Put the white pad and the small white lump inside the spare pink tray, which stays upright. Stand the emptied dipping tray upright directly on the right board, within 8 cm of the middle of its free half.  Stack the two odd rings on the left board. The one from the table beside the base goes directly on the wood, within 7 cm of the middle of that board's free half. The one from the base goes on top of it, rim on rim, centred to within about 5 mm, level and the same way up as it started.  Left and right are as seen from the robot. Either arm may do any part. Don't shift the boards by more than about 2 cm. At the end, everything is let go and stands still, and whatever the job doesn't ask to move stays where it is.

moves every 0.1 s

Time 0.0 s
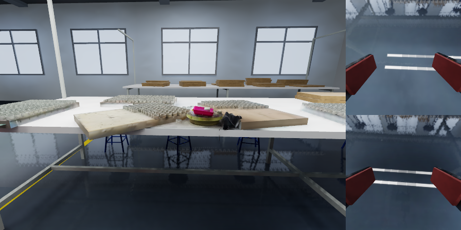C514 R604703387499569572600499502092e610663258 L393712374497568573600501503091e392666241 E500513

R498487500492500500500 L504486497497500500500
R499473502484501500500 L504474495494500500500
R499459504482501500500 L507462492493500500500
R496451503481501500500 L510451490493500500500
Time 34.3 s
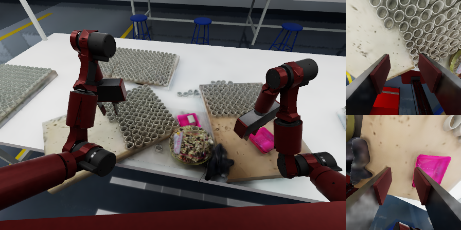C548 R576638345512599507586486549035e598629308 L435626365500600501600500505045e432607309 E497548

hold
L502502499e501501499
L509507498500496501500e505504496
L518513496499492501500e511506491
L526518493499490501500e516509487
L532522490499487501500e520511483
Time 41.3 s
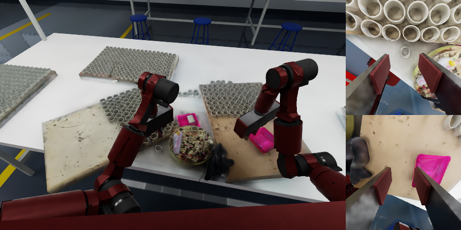C548 R576638345512599507586486549035e598629308 L480648347500600501579500561045e456617287 E497548

L505510499499498500500
L504509499500498500500
L502507499e495504500
L501507499e494504502
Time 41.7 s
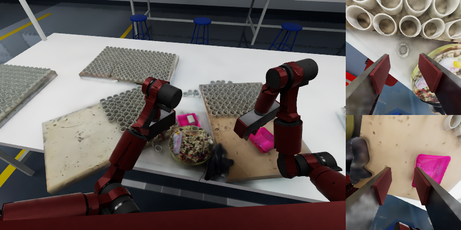C548 R576638345512599507586486549035e598629308 L483651346501600500578499562045e456619285 E497548

L501507500
L500506501
L500505500
L500505500
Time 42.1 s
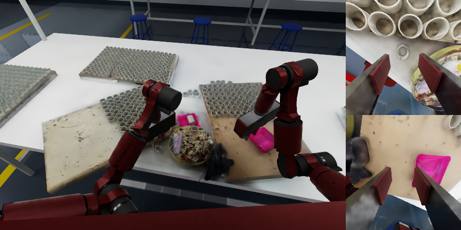C548 R576638345512599507586486549035e598629308 L483653346501600501578499562045e455620285 E497548

L500505500
L500505500
L500504500
L500504500
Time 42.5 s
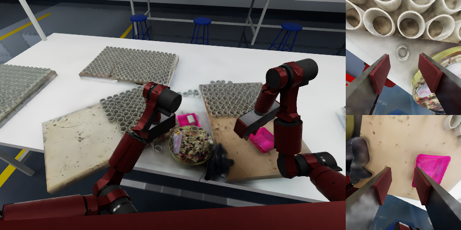C548 R576638345512599507586486549035e598629308 L483655346501600501578499563045e455621284 E497548

L500503500
L499502500
L499503500
L500503500
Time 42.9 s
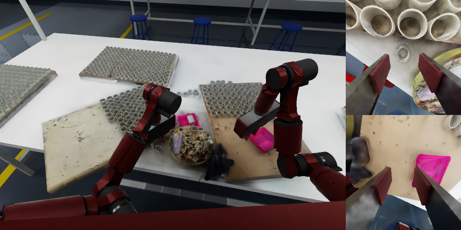C548 R576638345512599507586486549035e598629308 L482656346501600501578499563045e454621284 E497548

L500502500
L500502500
L500503500
L500503500
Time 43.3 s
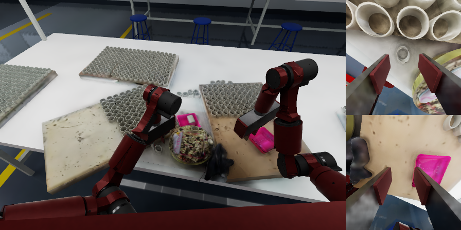C548 R576638345512599507586486549035e598629308 L483658346501600501578499563045e454622284 E497548

L500503500
L500503500
L500502500
L500503500
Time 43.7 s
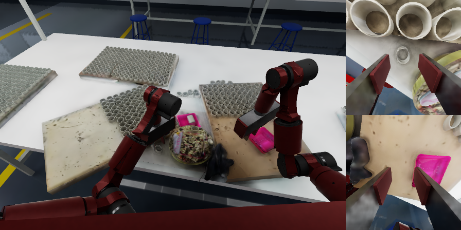C548 R576638345512599507586486549035e598629308 L483659346501600501578499563045e454622283 E497548

L500502500
hold
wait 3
L499504499499499500500
L499508498
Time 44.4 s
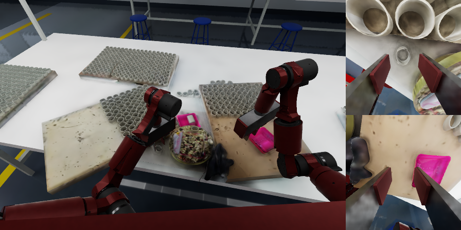C548 R576638345512599507586486549035e598629308 L483660346500600500578499563045e454623283 E497548

L500509499
L500510499
L499510499
L499509500
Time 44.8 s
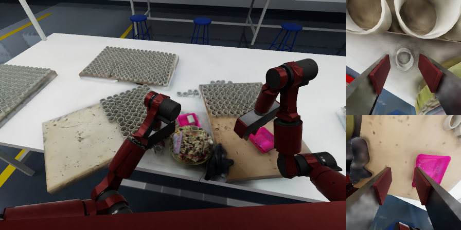C548 R576638345512599507586486549035e598629308 L482665346500600500578500563045e453625282 E497548

L500506500
L500504500
L500502500500499500474
L500500500500499500474
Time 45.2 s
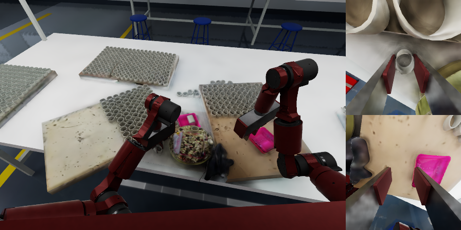C548 R576638345512599507586486549035e598629308 L482666346500600500577500564027e452625282 E497548

L500500500500500500492
L500500500500500500493
L500500500500500500493
hold
L500492500
L500485500
L497475501500508500490
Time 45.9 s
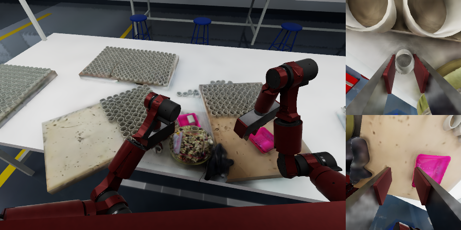C548 R576638345512599507586486549035e598629308 L482665345500600499577501564026e452625282 E497548

L494467501500517500490
L485460503501515500504
L477454504501511500500
L476457504500507500490
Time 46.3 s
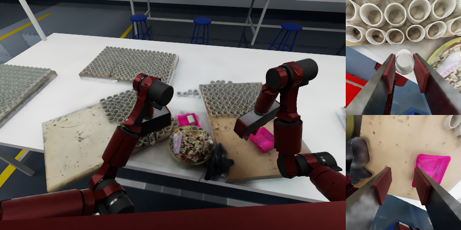C548 R576638345512599507586486549035e598629308 L475646346500600500590500544026e451620289 E497548

L478460505500504500490
L487479503500502500504
L497494502
L500500499500500500490
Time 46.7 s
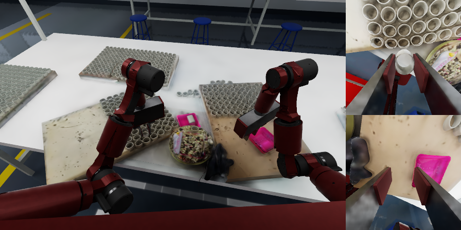C548 R576638345512599507586486549035e598629308 L471637347500600501591500542026e449616294 E497548

hold
L500500500500500500504
hold
L500500500500500500490
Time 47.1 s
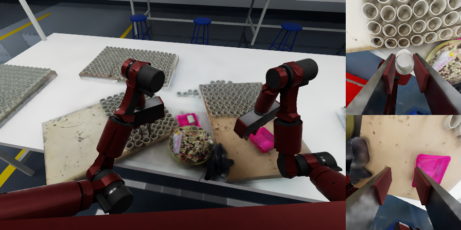C548 R576638345512599507586486549035e598629308 L471637347500600500591500542026e449616294 E497548

L495502501500501500490e496502501
L479509506499504500504e485506504
L459517510498506500500e471512508
L441522513497507500490e458516510
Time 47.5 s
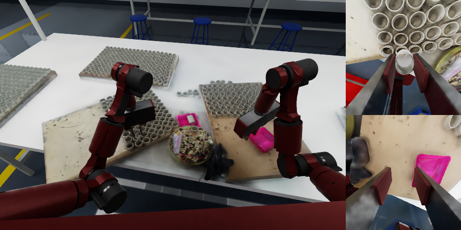C548 R576638345512599507586486549035e598629308 L458643350500600497594501535026e440620296 E497548

L425523516498509500490e447517511
L415519516499510500504e440516510
L411514513500509500500e437512508
L409508510501509500490e436509505
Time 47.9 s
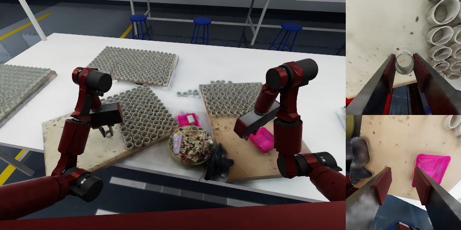C548 R576638345512599507586486549035e598629308 L423651356500600496598500519026e416627299 E497548

L417501507502509500490e442505503
L428496504503507500504e450501501
L445495502503505501500e461500499
L467496501502503501500e476499499
